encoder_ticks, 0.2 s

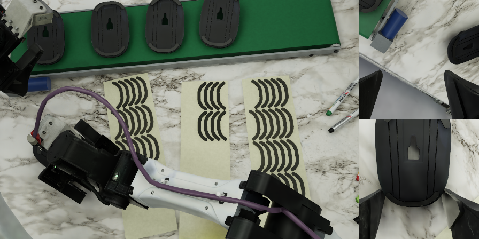R joints 70 145 117 -13 8 5, 244 291 20, 39 66 -64, 87 -50 1, 79. L joints 15 117 116 -83 14 59, 384 404 160, 16 -18 -97, -72 -70 1, 87. Camera 4 0 852, 38 10 -92, 4 -99 -9
2846,3702,3380,1903,2137,2109,79,2223,3377,3373,1108,2205,2724,87

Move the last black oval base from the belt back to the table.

2846,3706,3385,1892,2137,2111,65,2223,3377,3373,1108,2205,2724,83
